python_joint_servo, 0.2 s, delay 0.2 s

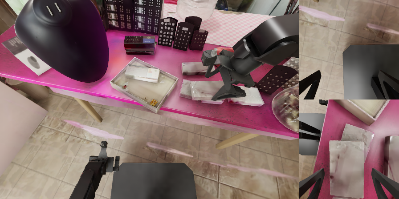R joints -76 54 89 -111 -73 33 61, 453 -163 51, 0 34 -94, 100 2 1, 83. L joints -19 -7 0 70 6 -2 -35, 284 250 -398, 27 0 -96, -1 -100 0, 99. Torso joints 11. Base. Camera 217 26 381, 50 0 -87, 0 -100 0
right.servo_j([-1.319, 0.951, 1.560, -1.944, -1.266, 0.583, 1.065])
right.gripper.move(0.083)
left.servo_j([-0.336, -0.115, -0.004, 1.220, 0.100, -0.042, -0.616])
left.gripper.move(0.099)
torso.move(0.011)
base.move(0.000, 0.000, 0.000)

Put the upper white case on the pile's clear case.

right.servo_j([-1.299, 0.951, 1.564, -1.936, -1.236, 0.583, 1.046])
right.gripper.move(0.084)
